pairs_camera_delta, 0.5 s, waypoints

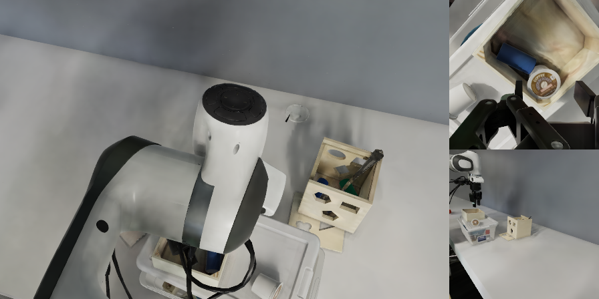R -17 131 685, -8 53 85, -42 -79 45, 60. Camera 869, -1 -56 -83

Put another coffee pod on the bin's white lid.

position x=-3 y=+1 z=+5 rotation rx=+0.9 ry=-1.3 rz=-0.3 grip=-1
